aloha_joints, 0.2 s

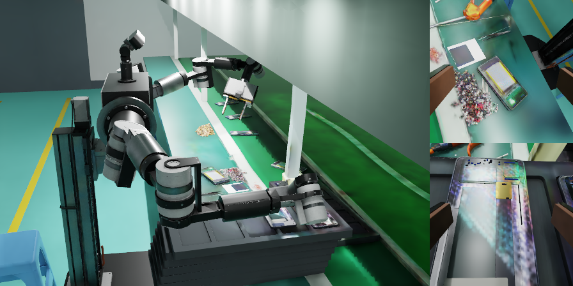R joints -16 17 18 -80 135 86 -89, 460 -532 209, 2 77 -64, 100 3 7, 73. L joints -13 60 8 -73 34 -87 -117, 443 217 279, -42 -57 -71, -90 36 24, 74. Camera 84 -1769 878, 13 93 -34, 99 -14 0
[-0.229, 1.049, 0.141, -1.283, 0.600, -1.511, -2.034, 1.00, -0.280, 0.291, 0.316, -1.397, 2.351, 1.494, -1.555, 0.99]

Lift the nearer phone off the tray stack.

[-0.229, 1.049, 0.141, -1.283, 0.600, -1.511, -2.034, 1.00, -0.282, 0.290, 0.315, -1.390, 2.351, 1.498, -1.564, 0.99]
